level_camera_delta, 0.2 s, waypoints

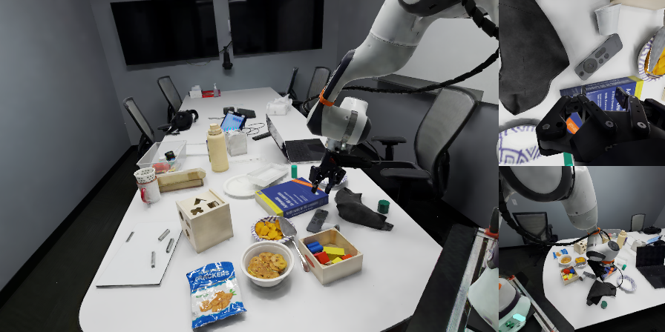R 220 518 845, -31 95 -3, -90 -30 -32, 58. Camera 618, -4 42 91, 100 9 0

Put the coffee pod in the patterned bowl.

R499484462502493492499
